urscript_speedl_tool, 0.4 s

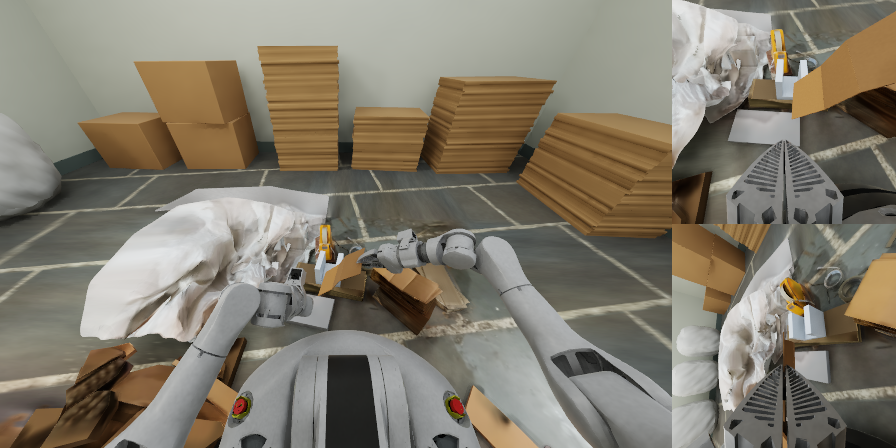R 87 582 503, -65 63 42, 64 76 -14, 1. L -112 688 403, 7 86 50, 99 0 -14, 0. Base. Camera 976, 0 63 78, 100 0 0

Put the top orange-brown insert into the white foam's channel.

speedl(in_tool([-0.020, -0.016, 0.025, 0.00, -0.06, -0.05]), a=5) # right
rq_move(255) # right
speedl(in_tool([-0.002, 0.002, 0.000, 0.00, 0.00, 0.00]), a=5) # left
rq_move(255) # left
set_base([0.000, 0.000, 0.000])
